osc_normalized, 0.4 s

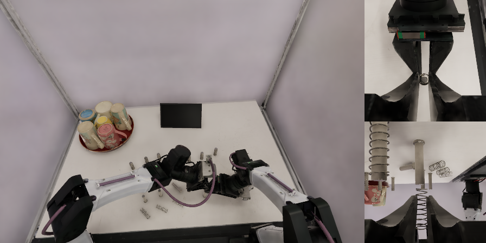R 201 -149 79, 4 58 -81, -100 8 1, 14. L 202 -137 127, -6 -85 -52, -100 8 -1, 15. Camera -105 -46 859, 66 -1 -75, -5 -100 -3

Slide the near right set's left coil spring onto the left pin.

[0.001, -0.001, 0.003, 0.000, 0.000, 0.000, 1.00, 0.000, -0.001, 0.001, 0.000, 0.000, 0.000, 0.70]
